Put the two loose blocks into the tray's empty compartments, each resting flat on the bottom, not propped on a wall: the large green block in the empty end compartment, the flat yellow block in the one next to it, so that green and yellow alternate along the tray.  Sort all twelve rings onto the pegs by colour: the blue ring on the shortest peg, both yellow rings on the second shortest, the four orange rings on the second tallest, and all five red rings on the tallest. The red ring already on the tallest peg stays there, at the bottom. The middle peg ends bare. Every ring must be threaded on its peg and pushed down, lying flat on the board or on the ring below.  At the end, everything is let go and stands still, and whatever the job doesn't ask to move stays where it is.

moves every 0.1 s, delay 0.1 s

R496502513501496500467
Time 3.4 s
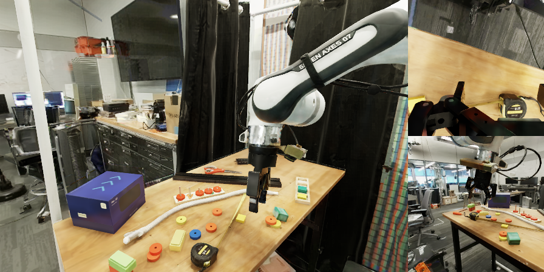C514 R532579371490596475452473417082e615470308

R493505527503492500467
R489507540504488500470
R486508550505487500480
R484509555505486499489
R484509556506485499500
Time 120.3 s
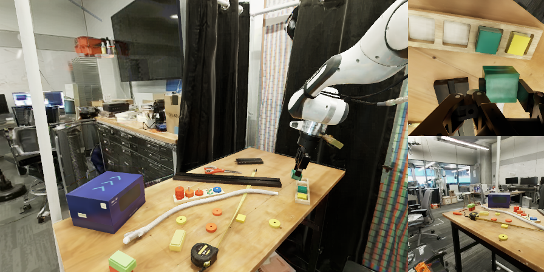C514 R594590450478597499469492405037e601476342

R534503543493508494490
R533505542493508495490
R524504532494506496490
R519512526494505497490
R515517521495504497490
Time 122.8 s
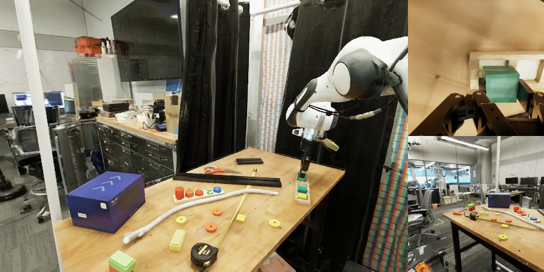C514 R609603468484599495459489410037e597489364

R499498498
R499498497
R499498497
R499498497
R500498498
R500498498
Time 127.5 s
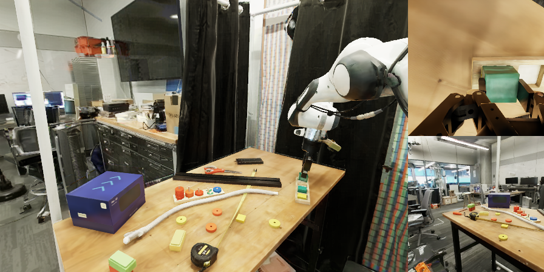C514 R610603468483598494460488409037e598490365

R495497499
R498496499
R500496499
R500496500
R500496500
R500496500
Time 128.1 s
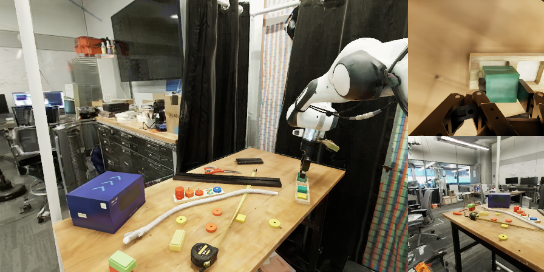C514 R609603468483598494460488409037e598490365

R500496499
R501497499
R502497498
R502498498
R502498498
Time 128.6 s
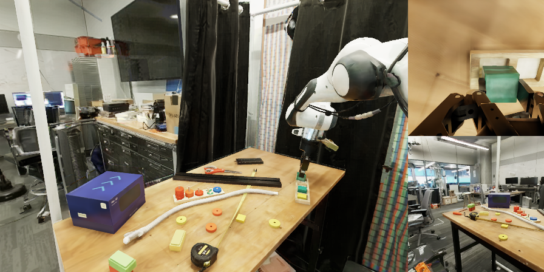C514 R608603469483598494459488409037e597490365

R502499497
R501500497
R500500497
R500501497
R500501498
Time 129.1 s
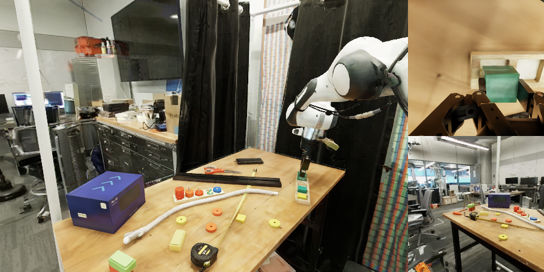C514 R609602468484599494459488409037e597490364

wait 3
R499502499
R499504499
R499504499
R499504500
R502503502
R505502504
R505502505
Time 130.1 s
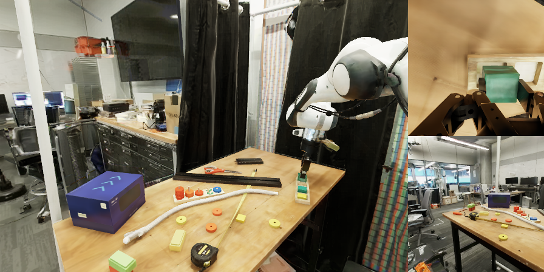C514 R609603468484599493459487410037e597490364

R507502506
R508502506
R507502506
R506503506
R504503506
R503503506
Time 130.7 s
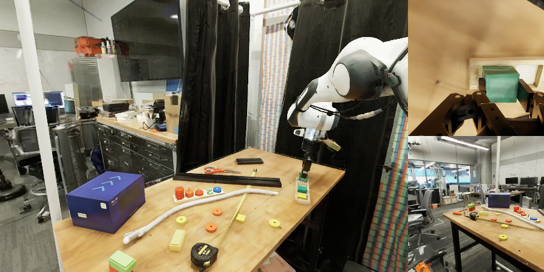C514 R611603468484599493459487410037e598490364

R503504506
R503505506
R503506506
R502508506
R501509506
R501511506
R501511506
R501511506
R501511506
R500511506
R500511506
R500511506
R500511506
R500511506
R500511506
R500511506
R500511506
R500511506
R500511506
R500504503
R500498500
R500498500
R500498500
R497498501
R494498502
R493498503
R493498503
R493498502
R494500502
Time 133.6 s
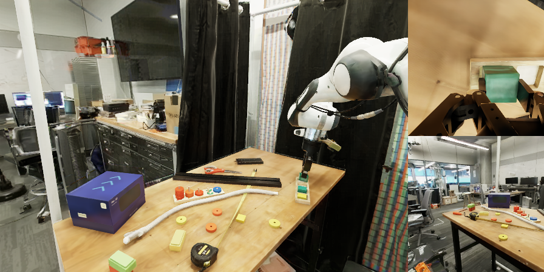C514 R610603468484598494460487409037e598490365

R495503502
R496504502
R497503502
R498501503
R498501503
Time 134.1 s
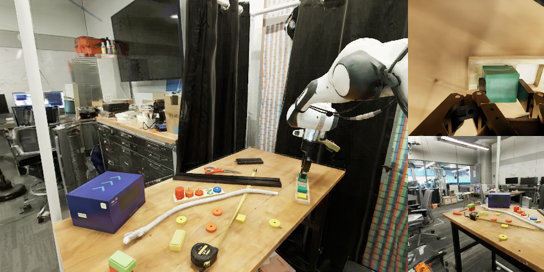C514 R609604468484598493460487409037e598490365

R498501503
R498501503
R498501503
R499501503
R499501502
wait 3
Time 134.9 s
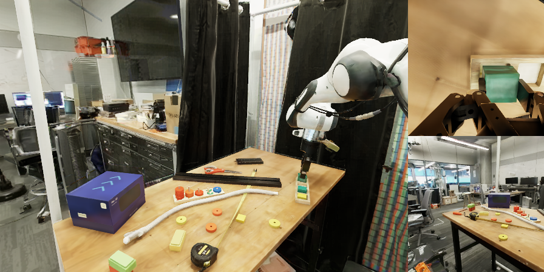C514 R609604468484599494460488409037e597490365

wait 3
R501501500
R502500501
R504500502
R505500502
R506500503
R506500503
R506500503
R506500503
R506500503
R506501502
R505501501
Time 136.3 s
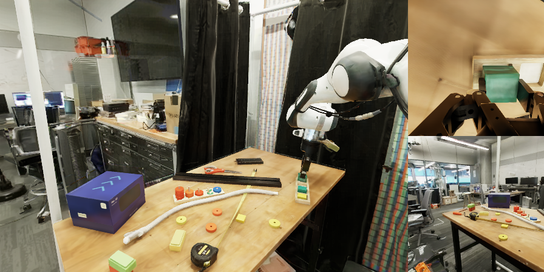C514 R610604469484599494459488410037e597491365

R503500500
R500499500
R498497500
R497498500
R496499499
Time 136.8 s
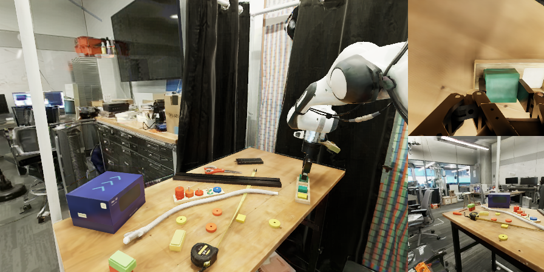C514 R611606469485599494459488410037e598492367

R496499499
R496499499
R496499499
R496499499
R496499499
R496499499
R497499499
R497499499
R497499499
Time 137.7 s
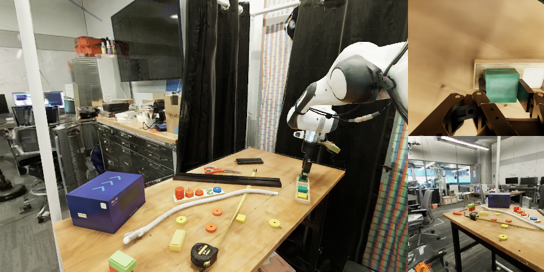C514 R611606469484599494460488409037e598492367

R498499499
R498499498
R499499498
R500499498
R500499498
R500499498
R501499498
R501499498
R500500498500500498490
R500500497501500496490
R500501497502500494490
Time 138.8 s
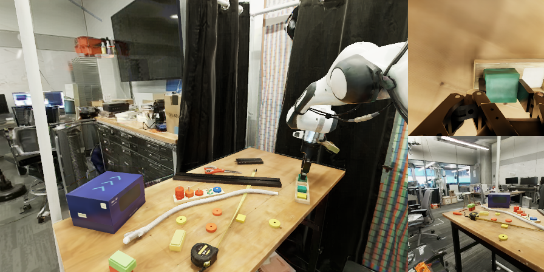C514 R610606470484599494460488409037e597491366

R500502497503500491490
R500502496503500489490
R501502496502500488490
R502502496501500491490
R504501496500501493490
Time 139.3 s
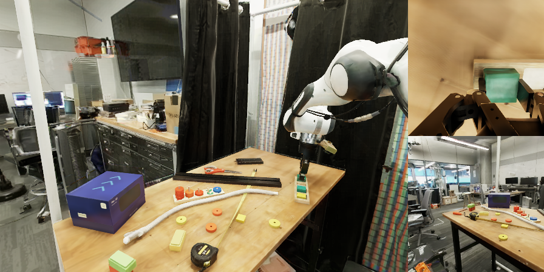C514 R609606470491600499460495409037e596490364

R506501496500501495514
R507501496499501495513
R507501496499501495513
R506499498499500496506
R504497501
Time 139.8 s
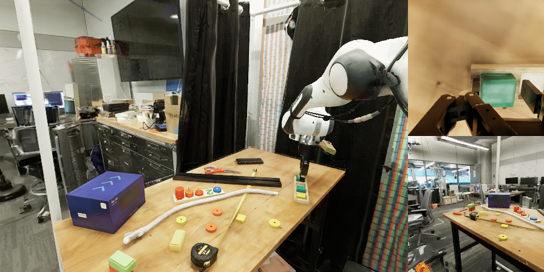C514 R609608468495600498459496409050e594490364

R502497502
R501497502
R501498502
R500498502
R500498502
R499499502
R499495502
R500493502
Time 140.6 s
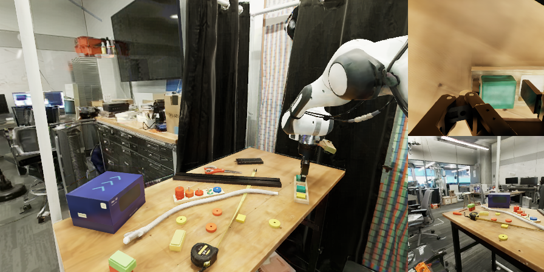C514 R610607469496600498459497409050e594489363

R498475498
R496458495
R489456485
R482461476
R476476465
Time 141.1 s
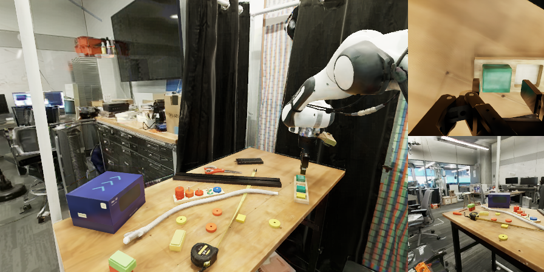C514 R609595469497600500459499409050e595485358

R472491456498499501500
R470500450
R470503450
R470502452
R471501453501499500500
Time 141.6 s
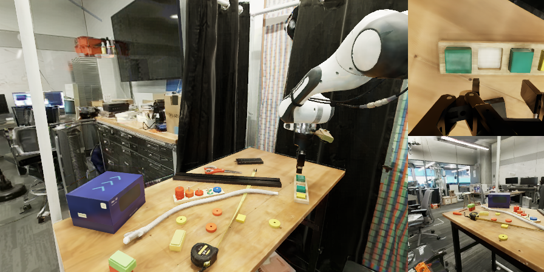C514 R598592456498600498460497408050e596479347

R471501453
R470500453
R470500453
R470500454
R470500454501499501500
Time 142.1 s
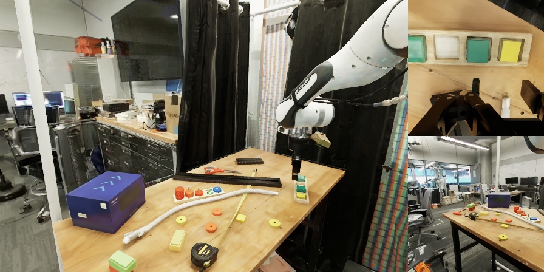C514 R587592442499600498461498408050e600474336

R470500455
R470500455
R470500456
R471501456501499501500
R472501456
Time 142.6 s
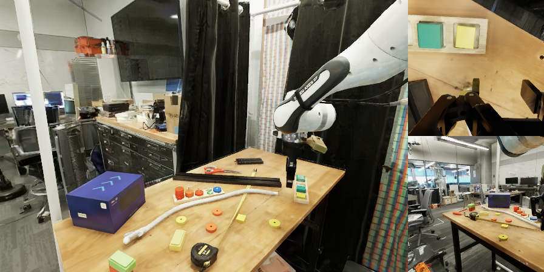C514 R575592427499600498462498408050e604471327

R472501457
R472500457501499500500
R472500457
R472500458
R481501469
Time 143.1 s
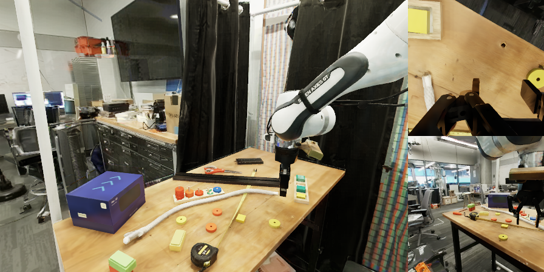C514 R564592413500600498463498407050e608470319

R484503472502499501500
R487505475
R487507476
R490506481
R492507484
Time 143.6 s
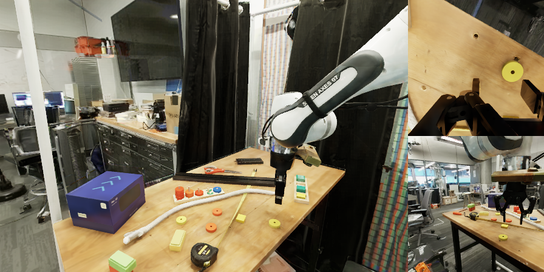C514 R558593405500600499464499407050e610469315

R494508487
R494509488
R494509489
R494508489
R494508490500499500500
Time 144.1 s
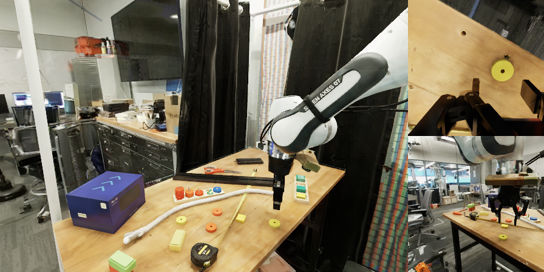C514 R556595401500600500464500407050e610469314

R494508490
R495508491
R496507493
R498506495
R499504496
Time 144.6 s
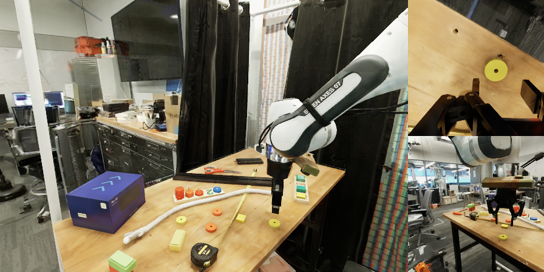C514 R554597399500600500465500406050e610469314

R499504497
R499503497
R499502498
hold
hold
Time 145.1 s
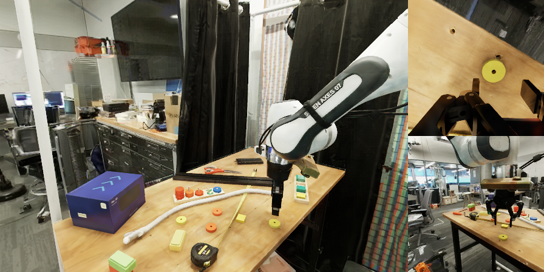C514 R554598398500600500465500406050e610469314

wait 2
R500510501
R500518502
R500523502
R500525501
R500522502
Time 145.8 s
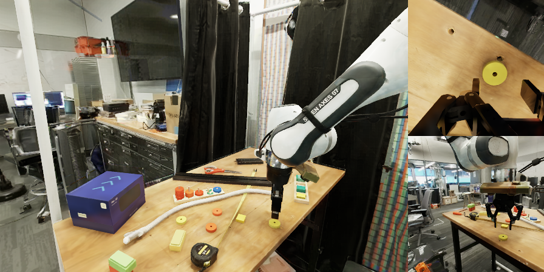C514 R554602398500600501465501406050e608469316

R500518502
R500515502
R499510502
R499509501
R499509501
